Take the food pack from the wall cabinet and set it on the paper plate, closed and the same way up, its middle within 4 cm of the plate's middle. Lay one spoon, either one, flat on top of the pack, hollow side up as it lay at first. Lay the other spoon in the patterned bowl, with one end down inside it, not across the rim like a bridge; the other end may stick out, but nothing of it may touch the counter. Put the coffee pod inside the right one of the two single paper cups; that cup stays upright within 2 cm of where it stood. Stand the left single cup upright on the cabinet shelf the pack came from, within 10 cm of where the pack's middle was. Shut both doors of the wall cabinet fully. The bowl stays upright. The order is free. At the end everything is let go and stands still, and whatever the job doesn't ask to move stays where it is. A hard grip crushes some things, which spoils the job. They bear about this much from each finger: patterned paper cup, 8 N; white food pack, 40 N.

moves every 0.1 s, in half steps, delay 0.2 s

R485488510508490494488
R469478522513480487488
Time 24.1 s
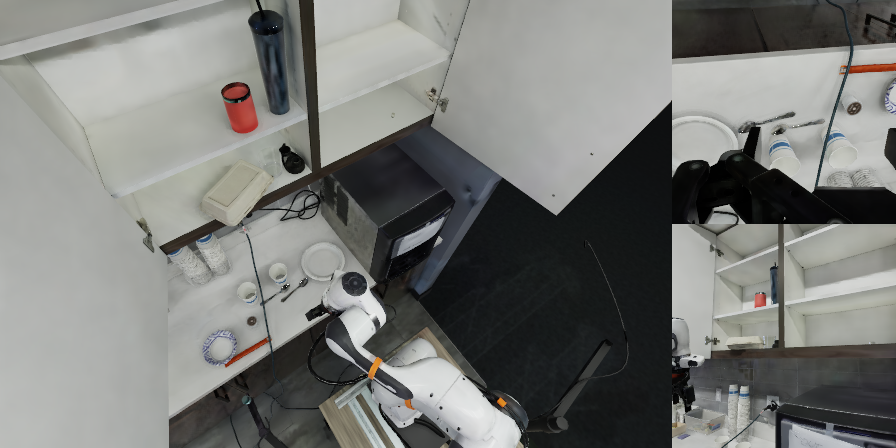C557 R487782338473596511417482448088e589730246

R453464535521468480491
R437456545526462476500
R430450553527458473500
R427450555526456471500
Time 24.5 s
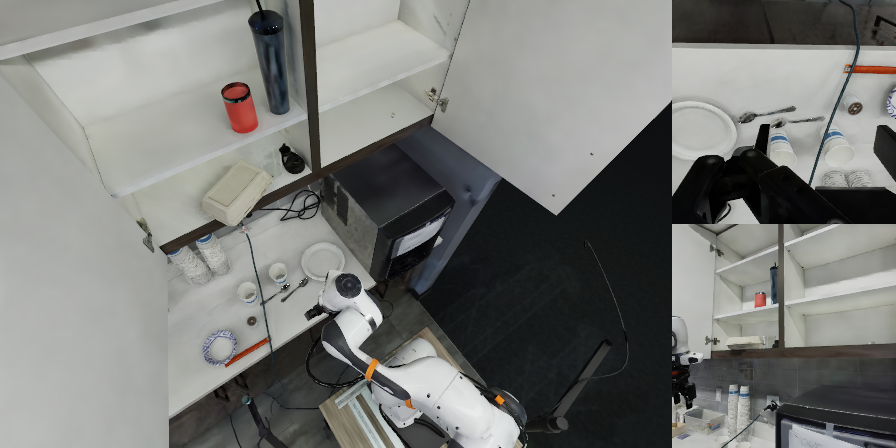C557 R484779340476596516421490440076e588728248

R426446557526456471500
R427444559524456472500
R427440559525456474500
R428436561527456473500
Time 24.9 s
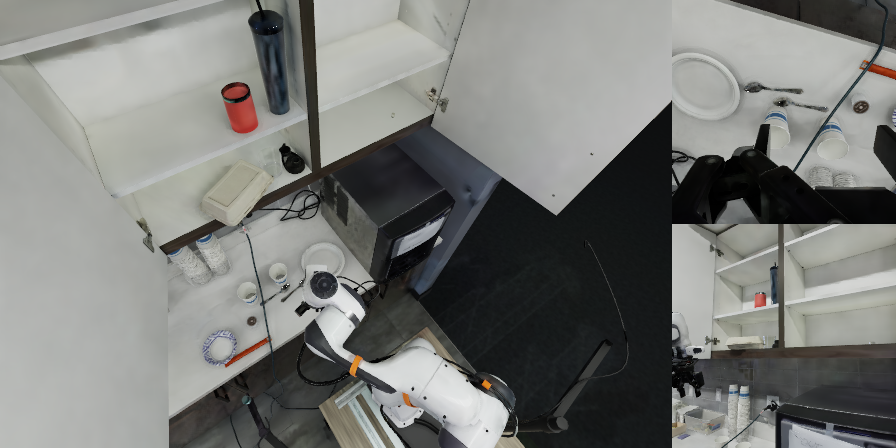C557 R476772346484595525434509425076e580720255

R429432560528456475500
R429428560528456475500
R431420564528456475500
R433414567529456477500
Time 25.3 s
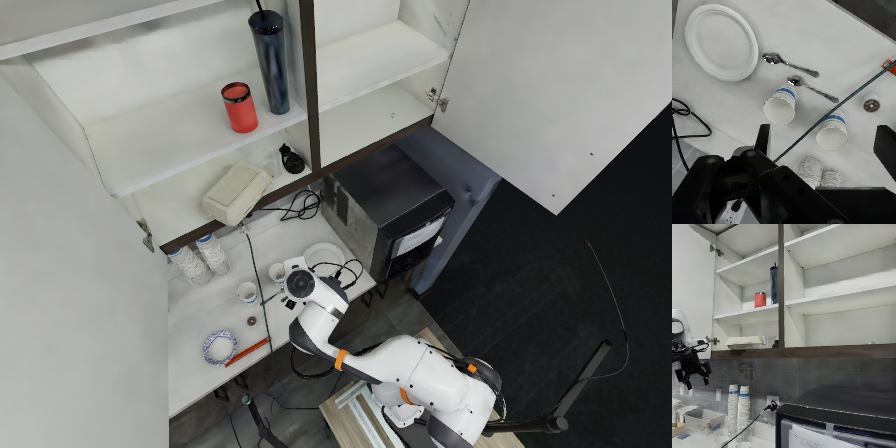C557 R466763354490592537456529415076e572715263

R435404571528456479500
R438396573528456479500
R440388572530456480500
R439384571533458481500
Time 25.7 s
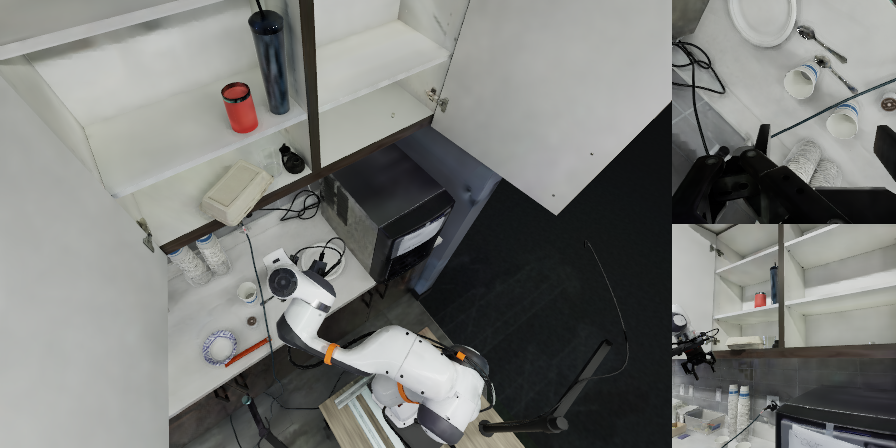C557 R459753361490588546475543413076e567712268

R438384564535460480500
R435388557537462479500
R434392551539462480500
R432394547539464480500
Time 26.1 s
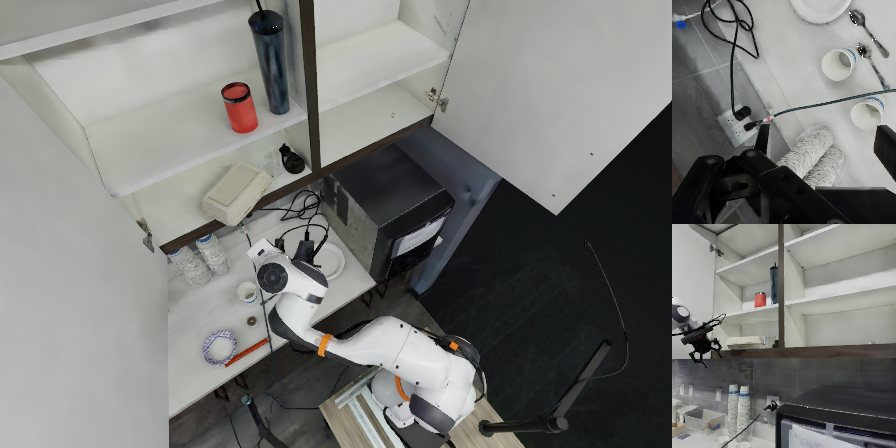C557 R452737369487580558497558419076e563710273

R433398545541466479500
R435398544541468479500
R434400542542468481500
R435400539542468481500
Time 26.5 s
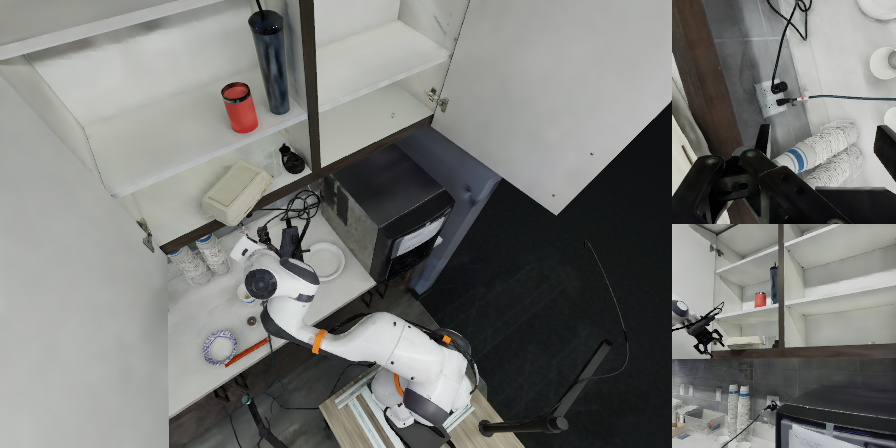C557 R442721375482567572518574435076e558709277

R434402538544470480500
R435402535545470482500
R439412530541472484500
R444420526537476484500
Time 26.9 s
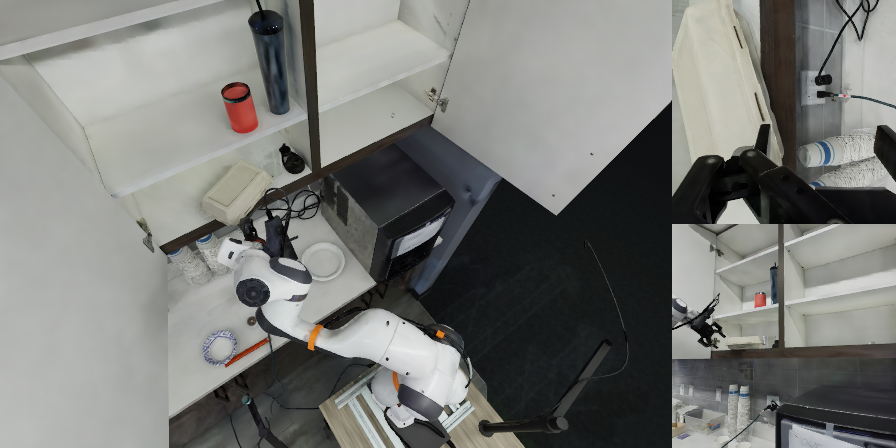C557 R435710378477554581532583454076e556709279

R462444521525484487500
R472462516514490493500
R482476513507494496500
R488482513505496497500
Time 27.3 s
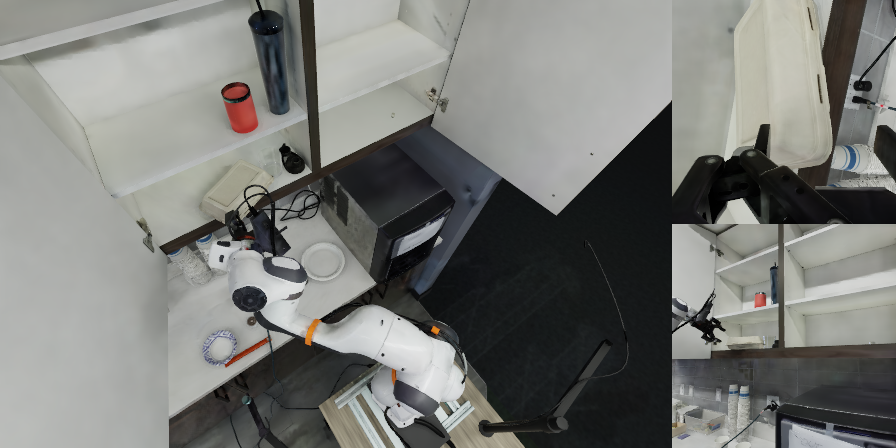C557 R429701381471543586541586471076e553708281

R490484512
R492484511
R491488509
R494492505
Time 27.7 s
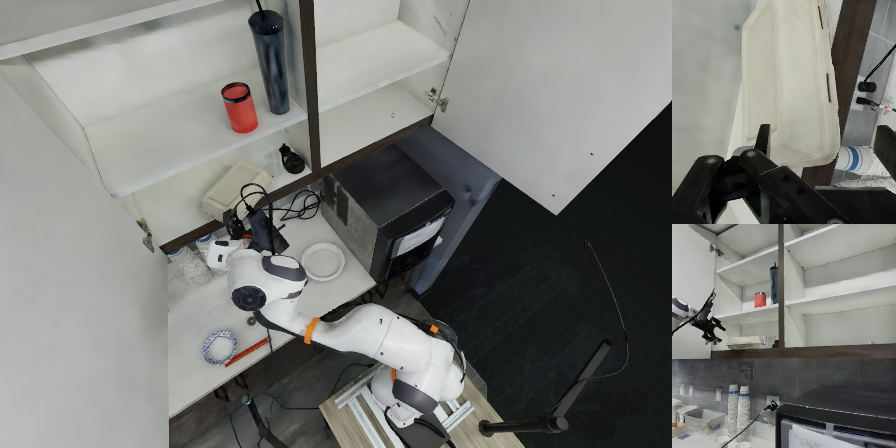C557 R428699381470542586543586473076e553708282

R495496503
hold
hold
hold
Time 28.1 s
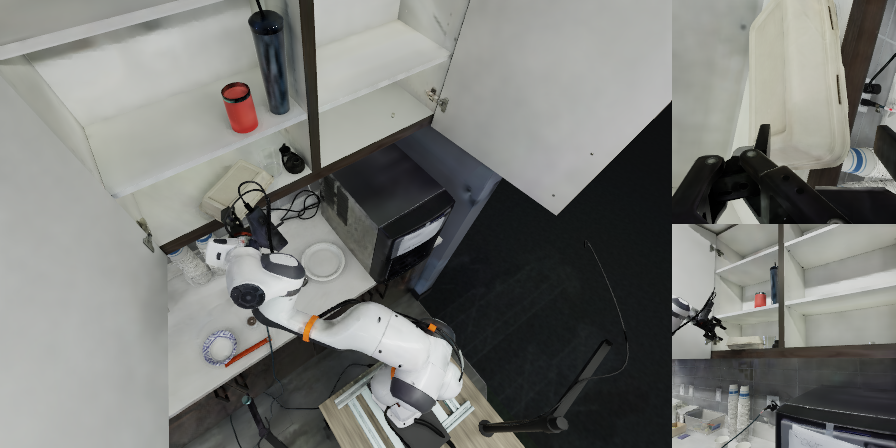C557 R427698382470541586543586474076e552708283

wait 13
R503510519
R501518538
R496528558500498500500
R488534571
R480536572
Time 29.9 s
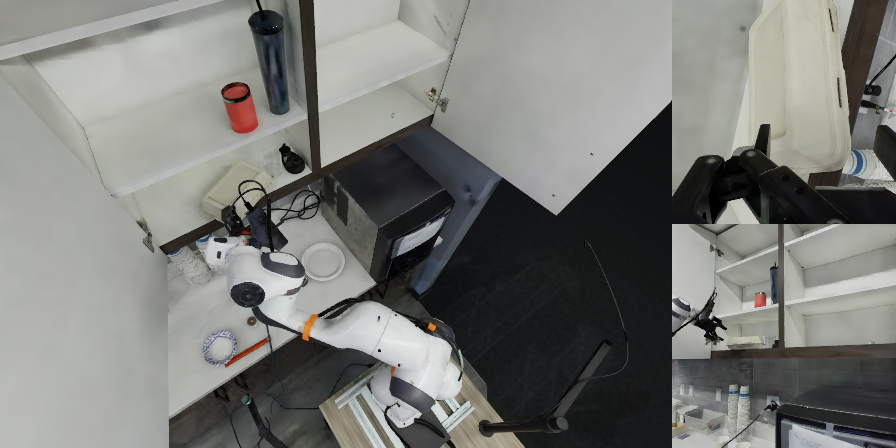C557 R427699384470541586543586474076e551708283

R476534568
R479524547
R479516538
R479510535
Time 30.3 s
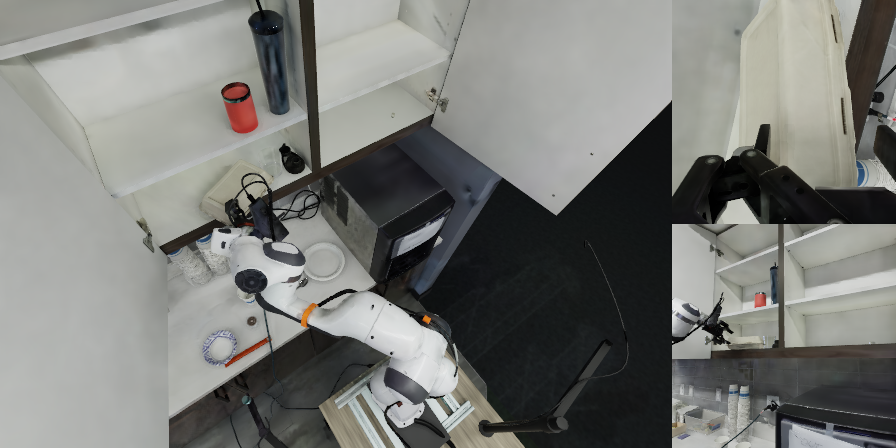C557 R426704394470541586544586475076e549708287

R482502527
R483502524
R485500519
R487498515
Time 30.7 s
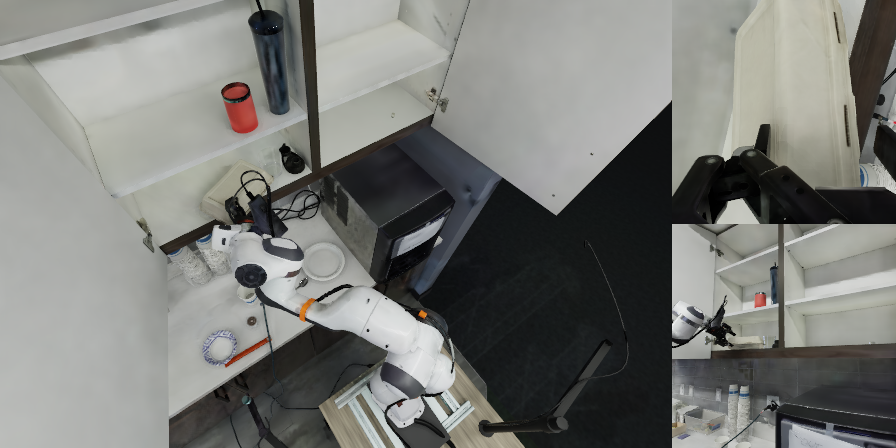C557 R425706397470541586545586475076e547708289

R488496513
R489496510
R489496510
R489496510
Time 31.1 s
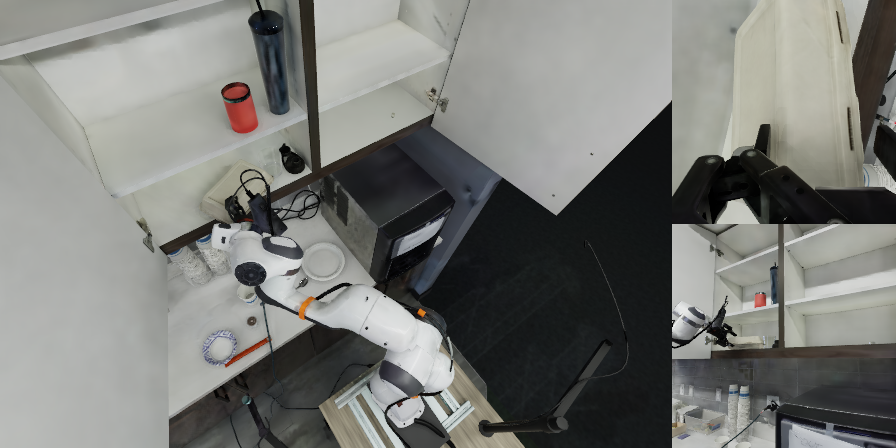C557 R424707398470541586545586475076e547708290

R491498509
R492500506
R495500503
R496500497499498503468
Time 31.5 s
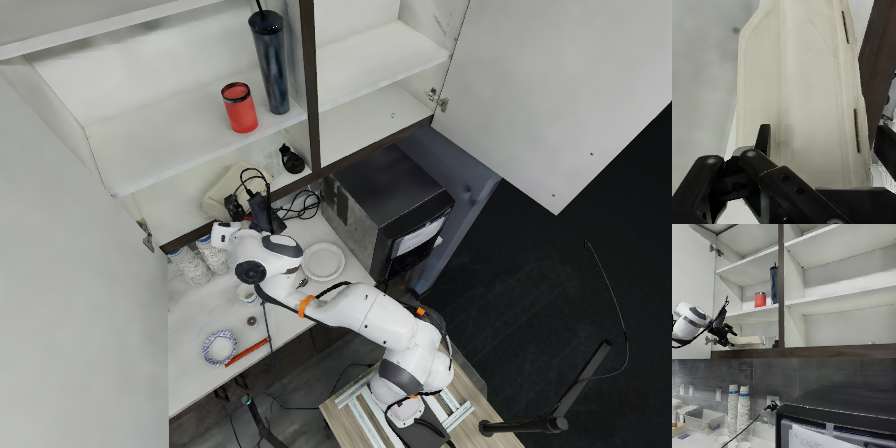C557 R423706400469541586544586475076e546708291

R498500496500498500468
R500500496500500500471
R502502495500500500481
R503502496500500500483
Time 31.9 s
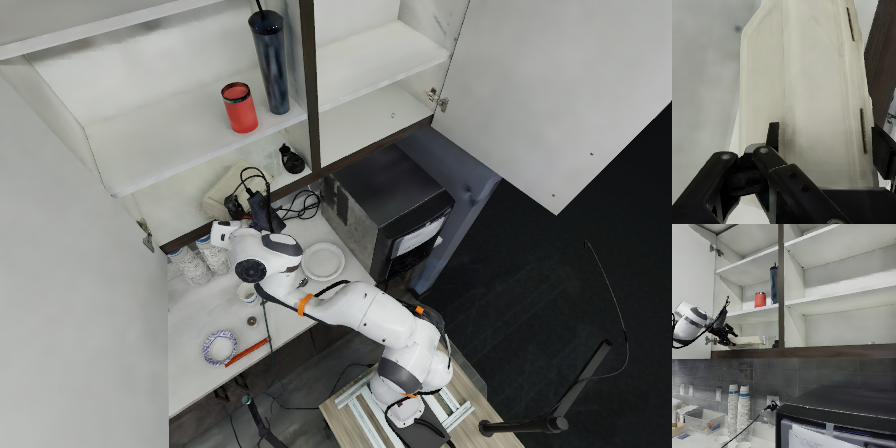C557 R422706400468540586543587475063e546708292

R504502498500500500483
R504502500500500500483
R504502498
R504502498
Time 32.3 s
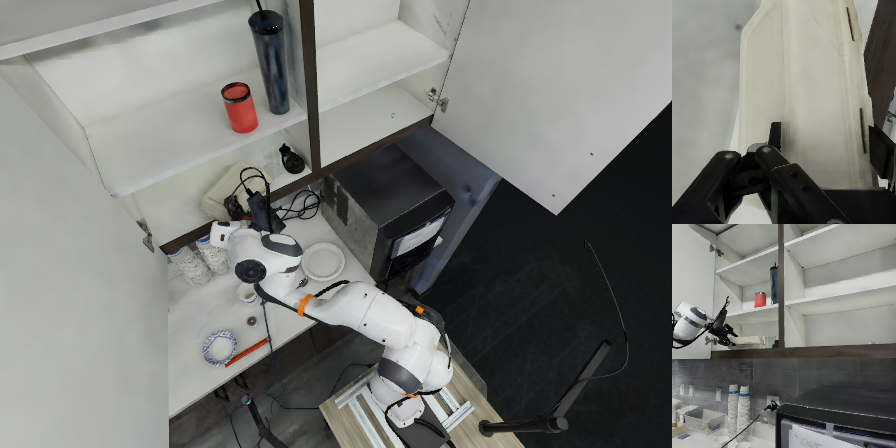C557 R422706400468540586543587475061e546708292

R503502496
R504502498
R504490496
R507478492
R509470491
R508464489
R505472493
R503482496
R502492499496500496490
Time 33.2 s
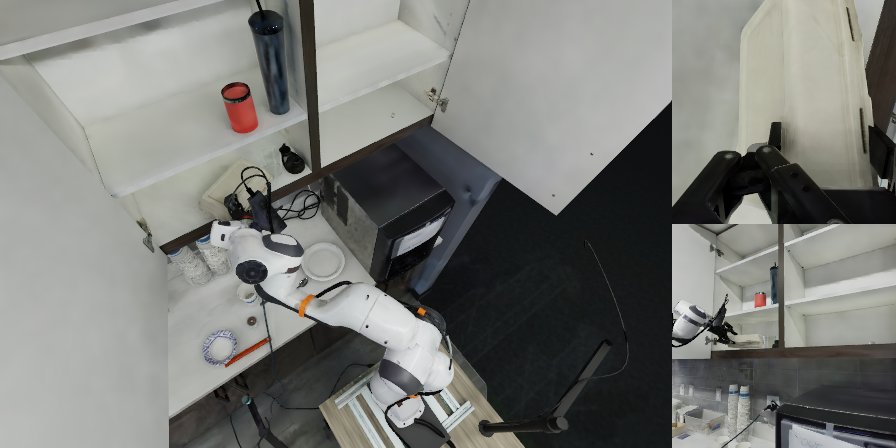C557 R423703399468539586542588477061e546708291

R503496501496500496490
R502496499496500496490
R502496499496500496490
R502496499497500495490
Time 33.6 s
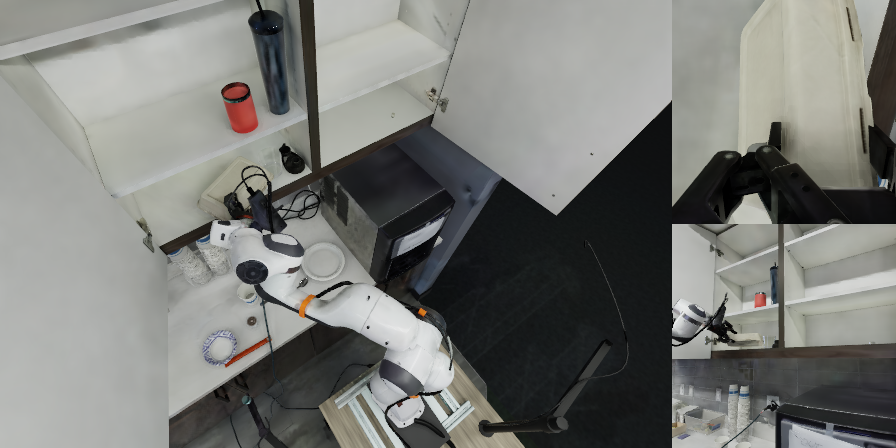C557 R423701399467538586542588477061e547708291

hold
hold
R495502503
R495504503
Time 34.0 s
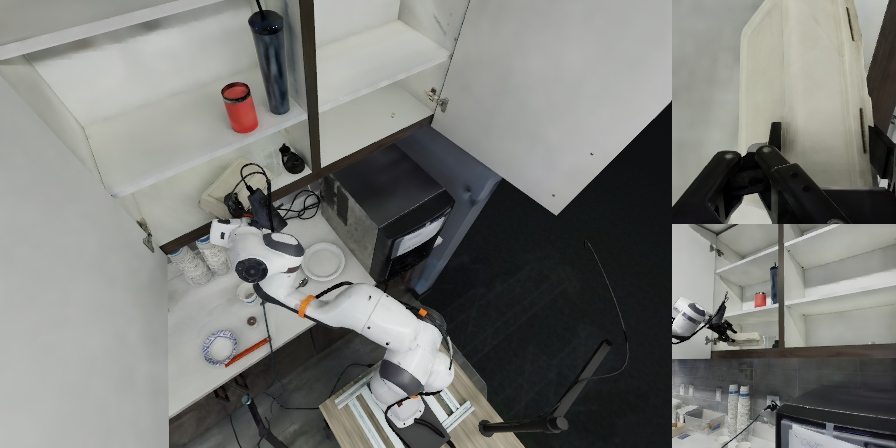C557 R424700398468540586543587476061e547708291

R495504503
hold
hold
hold
